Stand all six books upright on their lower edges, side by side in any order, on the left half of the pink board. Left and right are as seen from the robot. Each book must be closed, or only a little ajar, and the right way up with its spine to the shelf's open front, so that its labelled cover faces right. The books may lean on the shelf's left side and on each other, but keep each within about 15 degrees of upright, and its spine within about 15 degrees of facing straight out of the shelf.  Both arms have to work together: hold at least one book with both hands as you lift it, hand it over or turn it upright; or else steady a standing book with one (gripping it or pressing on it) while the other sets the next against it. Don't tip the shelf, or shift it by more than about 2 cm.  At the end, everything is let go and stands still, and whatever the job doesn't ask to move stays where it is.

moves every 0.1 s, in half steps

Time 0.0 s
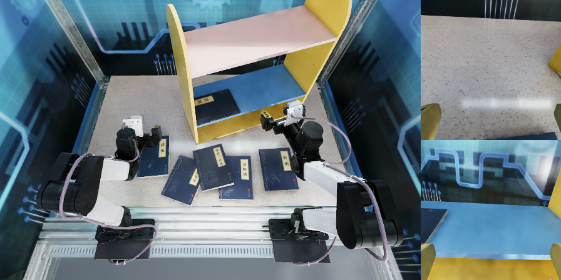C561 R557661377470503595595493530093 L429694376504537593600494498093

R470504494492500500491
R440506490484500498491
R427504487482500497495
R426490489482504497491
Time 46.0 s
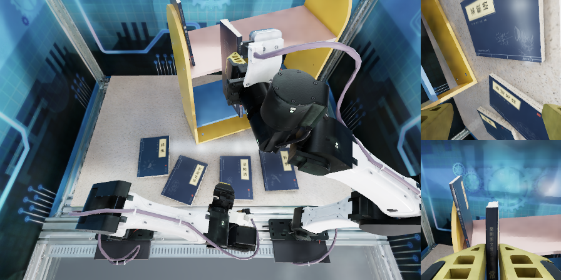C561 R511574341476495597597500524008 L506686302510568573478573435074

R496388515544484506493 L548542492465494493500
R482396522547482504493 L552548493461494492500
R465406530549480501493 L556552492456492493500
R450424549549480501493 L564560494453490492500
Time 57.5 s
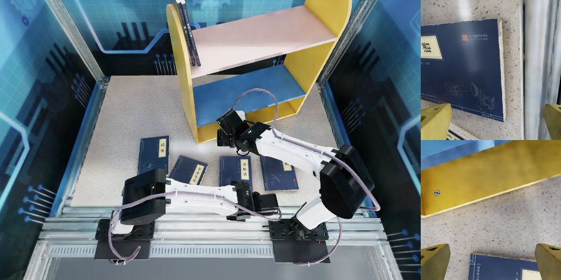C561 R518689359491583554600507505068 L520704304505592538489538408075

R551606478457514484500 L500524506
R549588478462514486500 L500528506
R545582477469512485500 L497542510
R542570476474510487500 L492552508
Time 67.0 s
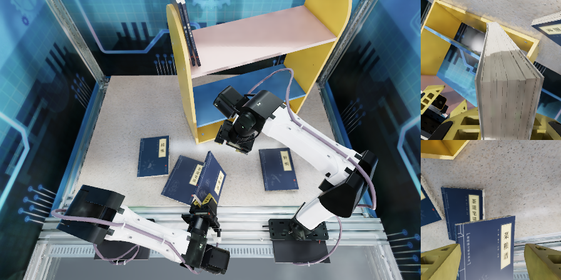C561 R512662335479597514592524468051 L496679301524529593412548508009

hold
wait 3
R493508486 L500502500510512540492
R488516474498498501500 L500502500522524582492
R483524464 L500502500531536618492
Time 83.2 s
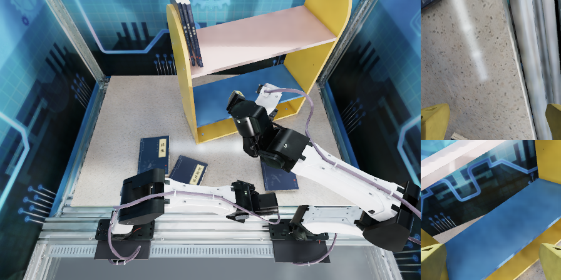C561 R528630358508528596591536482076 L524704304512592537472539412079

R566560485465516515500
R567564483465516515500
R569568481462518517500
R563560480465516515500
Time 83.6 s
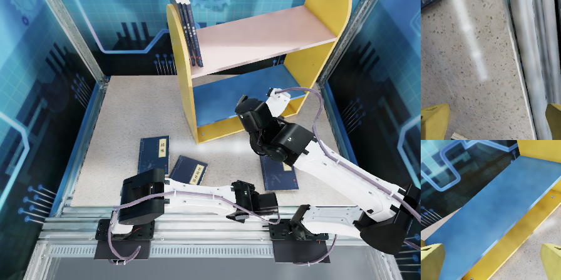C561 R536640359512543589586540469077 L524704304512592537472539412079

R566568478463518515500
R566576476459516516500
R562570475463516513500
R563580471460516512506
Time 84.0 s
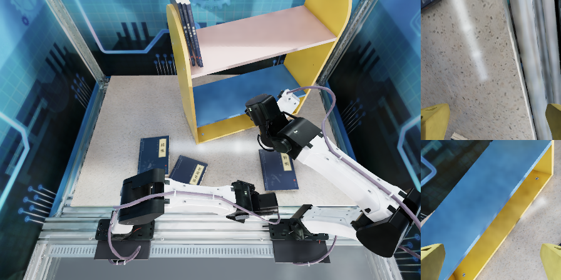C561 R543648360515556581580542457078 L524704304512592537472539412079

R564590469457516513506
R558580468460514512500
R562584469458516511500
R558586468455516513500
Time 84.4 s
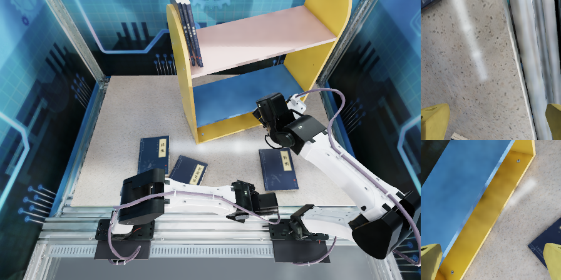C561 R551657360515568571573541445082 L524704304512592537472539412079

R552582466458514511500
R556590467454516510505
R553596464451514512505
R549588465454514510500
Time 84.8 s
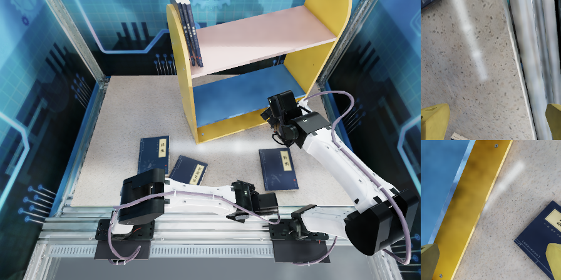C561 R559667360514579559565538434087 L524704304512592537472539412079

R552592462453514512500
R550592461451514514500
R546584460453512512500
R546586458451510512500
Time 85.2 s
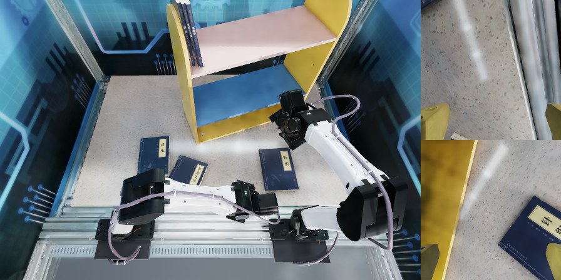C561 R566678361512588545556532423087 L524704304512592537472539412079

R545588454451510514500
R541580453453508514500
R544584452451510514500
R542584451450510518500
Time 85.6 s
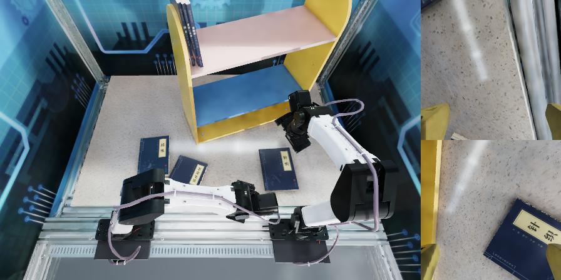C561 R573689361508595531548523415087 L524704304512592537472539412079

R538574452452510516500
R537574454454510517500 L503514503
R534568457456508517500 L505526505
R523548461463506515500 L503528505
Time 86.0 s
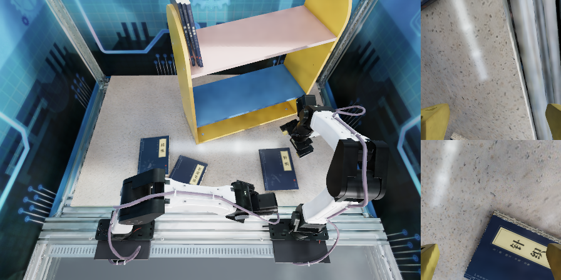C561 R580702359503599514541511410087 L523705304511592537472539412079

R522544464468506512500 L508538508
R513536466472504511500 L510546509
R508530469475504510500 L510546509
R506530470479504509500 L511550507
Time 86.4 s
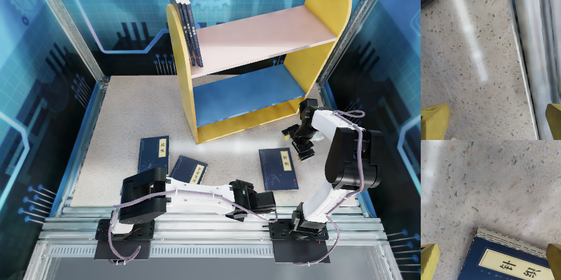C561 R583709357500600505539505408087 L524707306513592537473539412079

R502526476484502506500 L511554507
R502524478486502505500 L509556505
R501522473486502505500 L505550503
R500522469486502505500 L503546503
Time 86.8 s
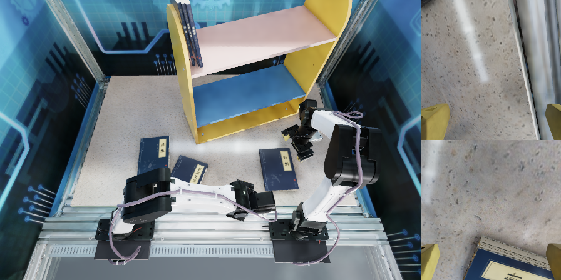C561 R583711359499600506539506408087 L525710307513592537473540412079

R499524465484502504500 L503542503
R500528461482502504500 L503544503
R500530461482502504500 L503546503498500506500
R500530461482502504500 L501546502498500506500
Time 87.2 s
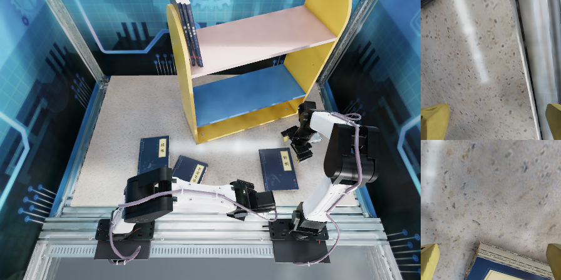C561 R583714359499600506539506408087 L525711307514592538474540412079

R500524461482502504500 L502544501498500506500
R500518461482502504500 L502540501
R500514461482502504500 L500538500
R499514458482502506500 L500538500
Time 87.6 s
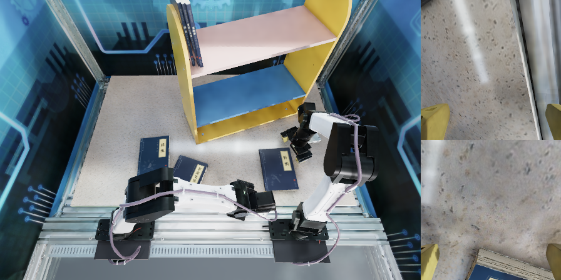C561 R583715359499600506539506408087 L525712307514592538474540412079

R500512463482502504500 L500538500498500506500
R499506467484502504500 L498536499498500506500
R496504470487502503500 L498532499
R498504470487502503500 L501516498
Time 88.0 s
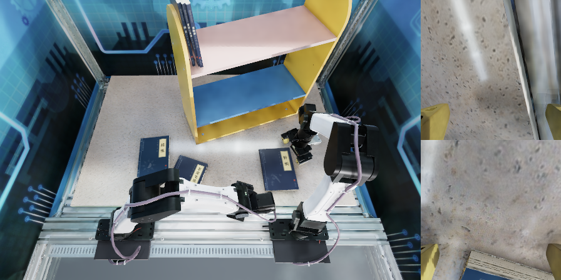C561 R584716357498600503538504408087 L525716307511592537473539412079

R496504476489500501500 L502504499
R498502485494500500500 L501504498
R498500493
hold
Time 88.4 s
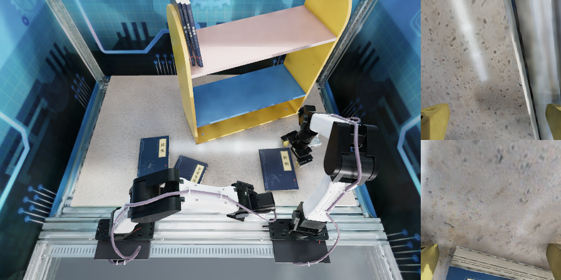C561 R583716354497600499538500408087 L525716307512592537473539412079

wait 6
R490496489
R479494478
R467492462500508500500
R454492455500514500500
R449492451502520501500
